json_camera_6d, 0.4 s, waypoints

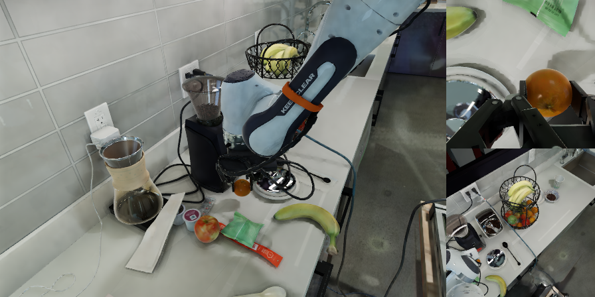R 55 111 820, 6 78 63, -100 7 1, 48. Camera 613, -6 -84 -54
{"arm": {"position": [0.055, 0.111, 0.820], "rotation": [0.036, 0.625, -0.779, -0.997, 0.071, 0.011], "gripper": 0.048}}

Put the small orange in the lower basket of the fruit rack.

{"arm": {"position": [0.057, 0.091, 0.797], "rotation": [0.032, 0.617, -0.787, -0.998, 0.066, 0.011], "gripper": 0.048}}
